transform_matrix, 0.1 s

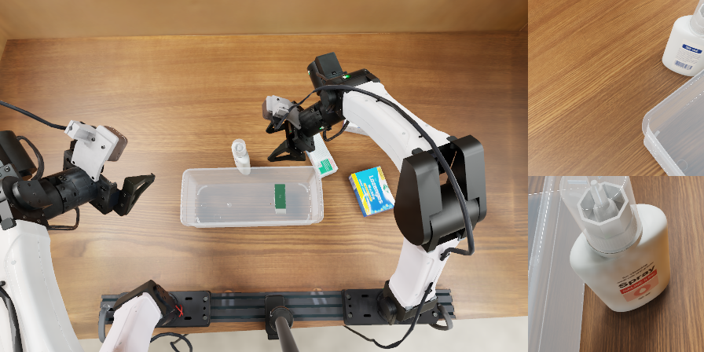R 351 7 123, -17 75 -64, 98 3 -22, 77. L 256 268 249, 57 -45 -68, -61 -79 2, 89. Camera 61 30 788, 30 -1 -95, -1 -100 0
right matrix: 0.145 0.975 -0.167 0.351 0.657 0.031 0.753 0.007 0.740 -0.219 -0.636 0.123; gripper: 0.077
left matrix: 0.551 -0.606 0.573 0.256 -0.404 -0.795 -0.453 0.268 0.730 0.018 -0.683 0.249; gripper: 0.089

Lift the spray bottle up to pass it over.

right matrix: -0.103 0.957 -0.271 0.369 0.518 0.285 0.807 0.014 0.849 -0.057 -0.525 0.127; gripper: 0.076
left matrix: 0.551 -0.607 0.573 0.256 -0.404 -0.795 -0.453 0.268 0.730 0.018 -0.683 0.249
